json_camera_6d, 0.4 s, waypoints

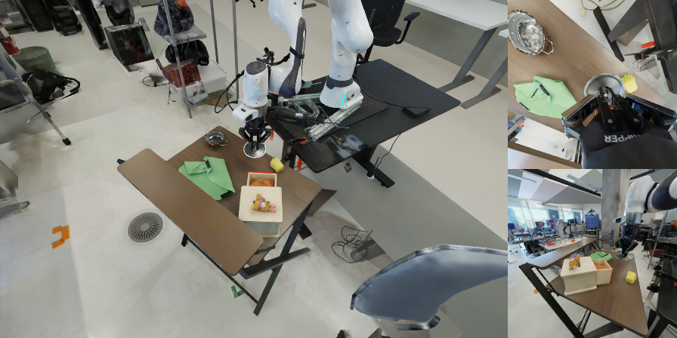R 4 -99 1111, -1 69 72, 100 5 -4, 18. Camera 895, 0 -65 -76
{"arm": {"position": [0.004, -0.099, 1.111], "rotation": [0.063, -0.723, 0.688, 0.998, 0.052, -0.037], "gripper": 0.018}}

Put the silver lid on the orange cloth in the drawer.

{"arm": {"position": [0.037, -0.047, 1.031], "rotation": [0.073, -0.799, 0.597, 0.997, 0.051, -0.054], "gripper": 0.000}}
